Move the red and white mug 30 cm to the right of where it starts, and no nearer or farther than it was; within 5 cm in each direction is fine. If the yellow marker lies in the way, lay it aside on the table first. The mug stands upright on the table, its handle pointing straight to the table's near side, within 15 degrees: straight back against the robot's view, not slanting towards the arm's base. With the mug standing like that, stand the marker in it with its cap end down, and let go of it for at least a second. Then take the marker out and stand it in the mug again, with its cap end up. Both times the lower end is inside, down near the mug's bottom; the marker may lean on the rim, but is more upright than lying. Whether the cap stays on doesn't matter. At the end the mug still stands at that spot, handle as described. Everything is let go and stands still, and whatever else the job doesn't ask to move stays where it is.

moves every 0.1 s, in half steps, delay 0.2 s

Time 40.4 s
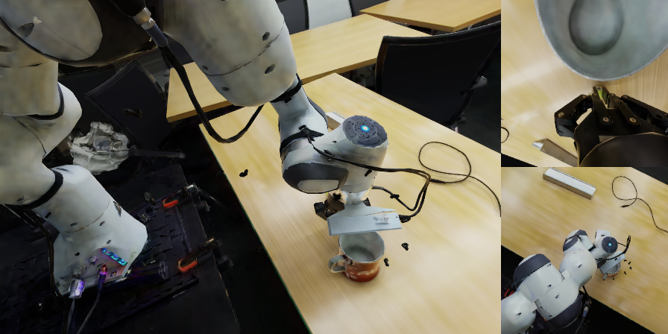C541 R534656359496598520400496500016e466503330

R518508504
R508506501
R504502499
hold
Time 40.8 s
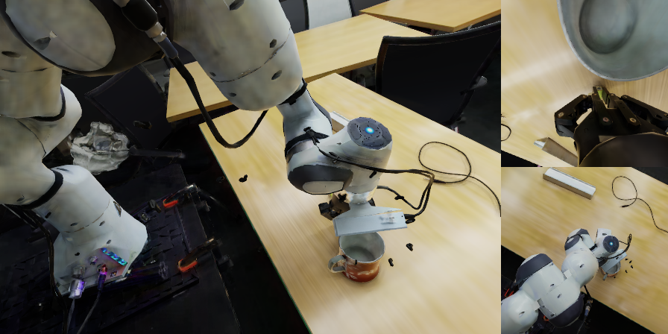C541 R537657360498598521400498498016e467505330

R497496500
R496496498
R496496498
R496498498
R496498498
R494498499
R494498499
R494498499
R494498499
R494498499
R496498498
R497496500
R497496500
R497496500
R499496498500500500526
R499496498500500500526
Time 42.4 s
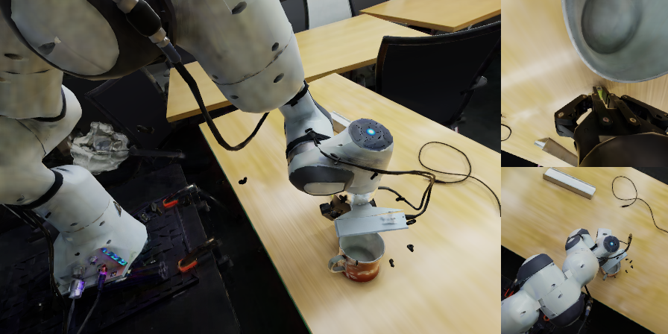C541 R537658360498598521400498498016e467505330

R499496498500500500525
R499496498500500500517
R500474513484500499508
R499450528472500499500
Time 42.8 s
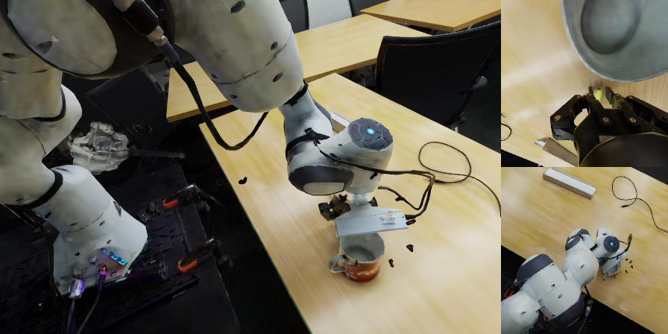C541 R537657360498598521400498498042e467504331

R499442554449500499500
R497442575433502498500
R497458588422502497500
R501474590418502495500
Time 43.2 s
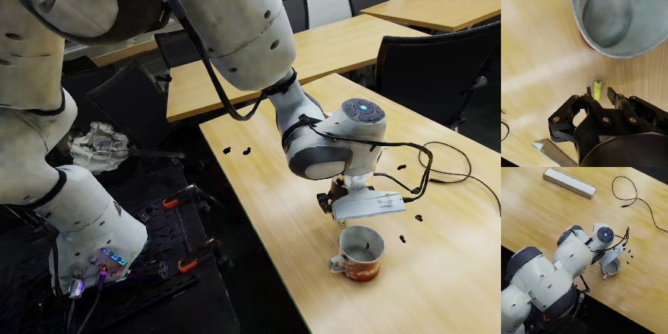C541 R537652365497600503400498497042e464500345

R512490581420502494500
R525502572418502492500
R536512553430502491500
R543520543443502491500
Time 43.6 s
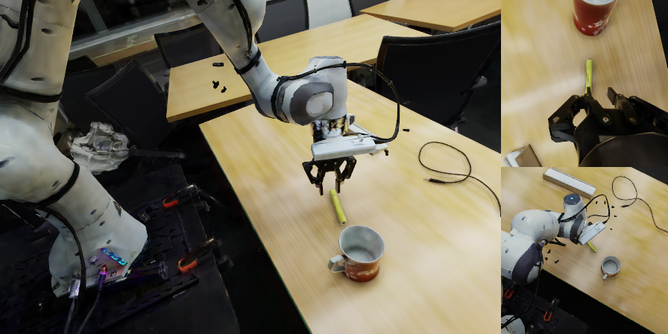C541 R532647378497595469400496497042e457499370

R545522523463502491500
R543518507478502491500
R540514500487500493500
R532506498491500495500
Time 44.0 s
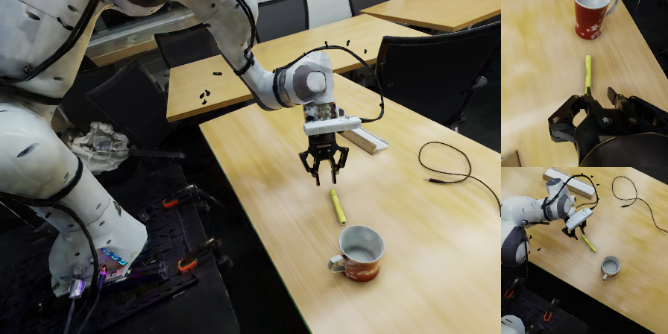C541 R532648385498584446400497498042e454508385

R525504503494500495500
R520504507494500495500
R517506509495500496500
R510506507
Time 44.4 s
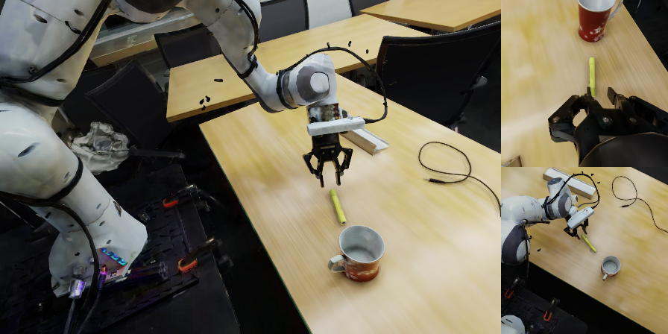C541 R535648384499583444400498499042e455511386

R506504505
R502502503
hold
hold
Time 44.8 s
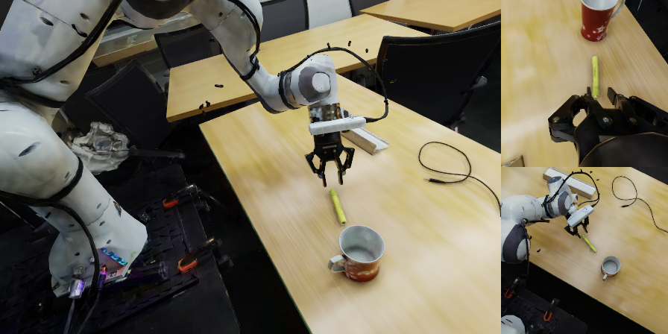C541 R537649385500582443400499499042e455513387

R498496497
R498496497
R497498500
R496498501
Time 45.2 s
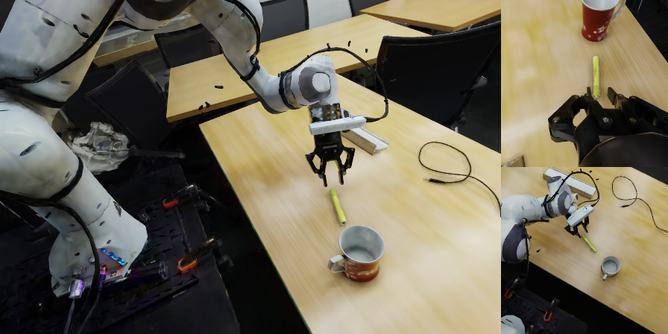C541 R537649385500582442400499499042e455514388

R496498501
R496498501
R496498501
R496498501
R496498501
R496498501
R496498501
R496498501
R496498501
R494500499
R494500499
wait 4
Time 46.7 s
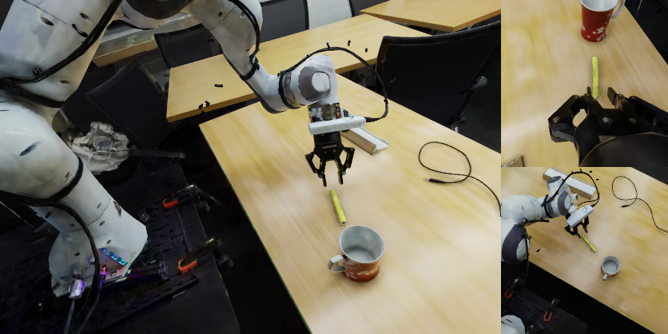C541 R536649385500582442400499499042e455513387

hold
R502516499
R502528496
R502536496
R505534496
R509536498
R512536499
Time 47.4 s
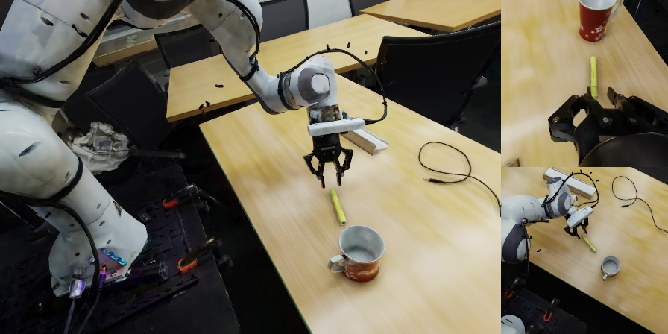C541 R535650384499582442400498499042e455514387

R513538500
R514538502
R514538502502502496500
R517538502
